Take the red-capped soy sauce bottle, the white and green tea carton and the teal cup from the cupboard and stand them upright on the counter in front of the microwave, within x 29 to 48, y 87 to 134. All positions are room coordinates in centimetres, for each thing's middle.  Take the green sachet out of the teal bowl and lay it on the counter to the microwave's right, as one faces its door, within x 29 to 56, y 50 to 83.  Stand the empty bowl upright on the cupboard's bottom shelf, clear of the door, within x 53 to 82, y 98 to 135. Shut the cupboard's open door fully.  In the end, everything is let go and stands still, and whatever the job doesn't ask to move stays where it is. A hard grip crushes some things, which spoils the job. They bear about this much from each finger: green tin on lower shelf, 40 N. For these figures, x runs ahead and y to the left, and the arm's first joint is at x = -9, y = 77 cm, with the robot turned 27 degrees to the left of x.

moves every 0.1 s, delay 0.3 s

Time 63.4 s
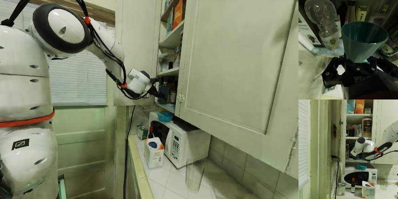C508 R531525448577553535543498410074e428468327

R488497494
R489497495
R489496496
R489496496503501500490
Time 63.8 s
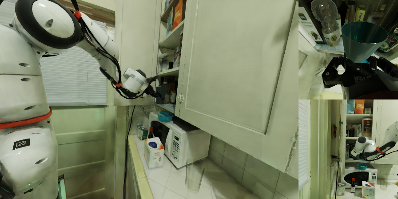C508 R526525446577553535543497410074e424467323

R489495496503501500490
R491496496
R493496497
R495497499
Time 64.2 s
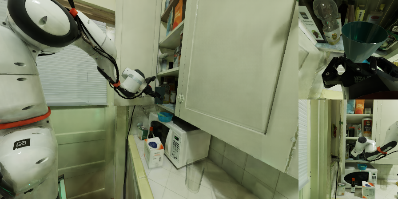C508 R524525445577553535543498410074e422467322

R497497500
R497497500
R498496501
R498496501
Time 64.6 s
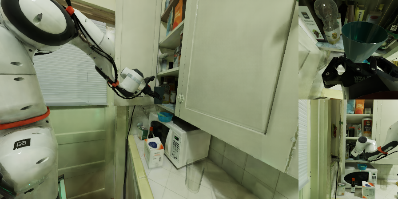C508 R523525444577553535542498409074e421467321

R498496501
R499498500
R499499500
hold
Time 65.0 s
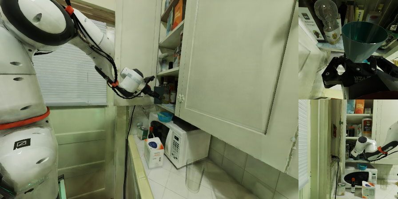C508 R522524444578552535542499409074e421467321

hold
hold
hold
R490503495
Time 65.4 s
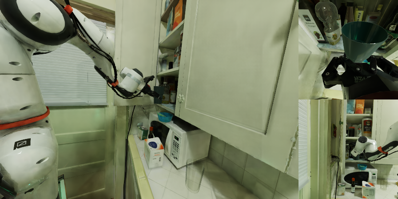C508 R522524444578552535542500409074e420467320

R479506489
R469511483
R462515477500501500490
R460517474
R469512477
R472516478
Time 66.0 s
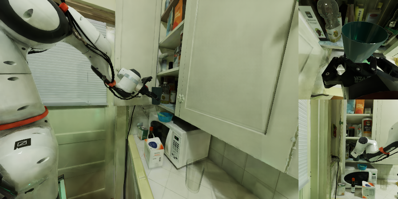C508 R515527442577552536542500409074e417466317

R473521478500502499490
R471527478
R477522482
R479525483500502500490
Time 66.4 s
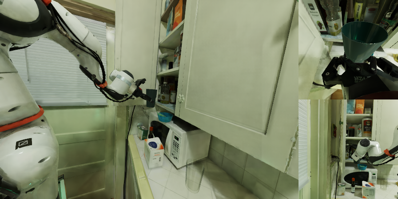C508 R505533436578552536542500409074e412466311

R481528484
R480534484
R484528488
R486530489500502499490
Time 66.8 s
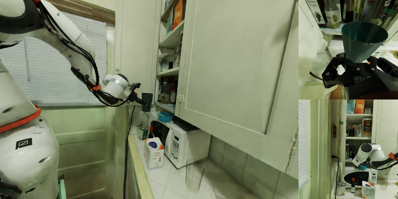C508 R498541431578552535541500409074e408467308

R488532490
R487537490
R491531493
R491534494
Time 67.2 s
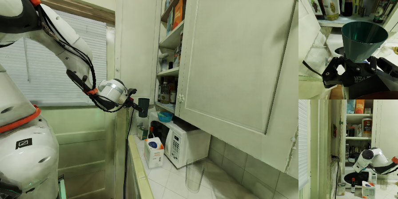C508 R493551427579552534540500408074e407467308

R492538495
R490544495
R493538497
R493539498499502501490
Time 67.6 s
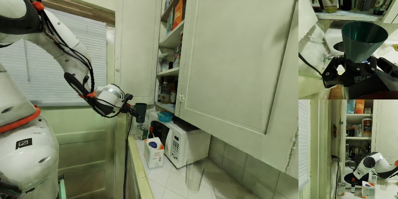C508 R489561424579551534539500408074e407467310

R492540498
R490546497
R492538499
R494541504
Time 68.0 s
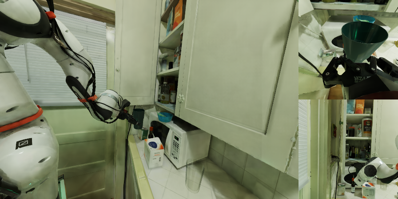C508 R486572421580551533538500408074e409467314

R497543508
R498549511
R502552519499501501490
R507552527
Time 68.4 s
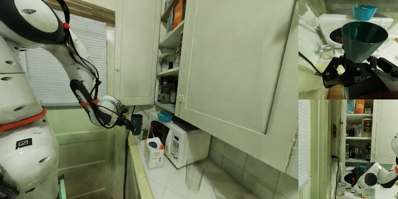C508 R483583419580550533538500408074e414467320

R510548532
R515546537499502503490
R518545540499502503490
R519540538
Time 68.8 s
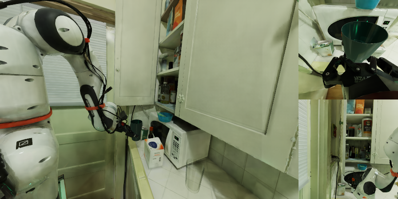C508 R484595422581550533538499407074e422469331

R521541537
R521539533
R519537529
R516532524
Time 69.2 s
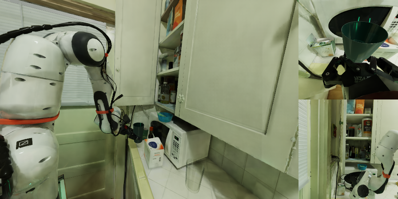C508 R488603431580550532537500407074e432474343

R513530517
R510527512
R508525509
R507522507
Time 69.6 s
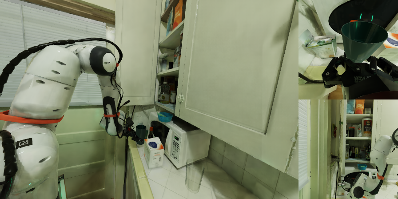C508 R492611437580551532537500407074e439479351

R507520506
R506519505
R505518505
R505519504
